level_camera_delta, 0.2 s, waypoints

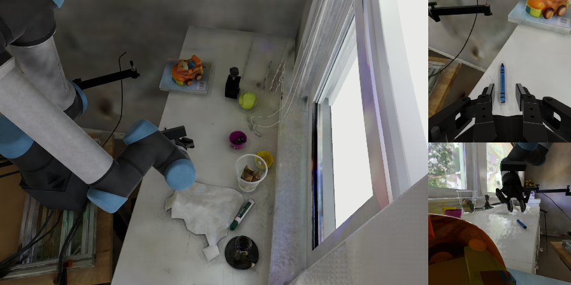R -142 882 546, -22 65 73, 96 -1 29, 30. Camera 933, 0 85 52, 100 0 0

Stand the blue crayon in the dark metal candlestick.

R497503501501500501501
